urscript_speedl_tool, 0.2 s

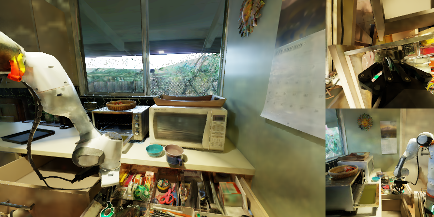R -268 540 485, -19 98 2, 34 5 94, 15. Camera 689, 0 19 98, 100 0 0

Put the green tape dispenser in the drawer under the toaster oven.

speedl(in_tool([0.002, 0.000, -0.002, 0.00, 0.00, 0.00]), a=5)
rq_move(255)
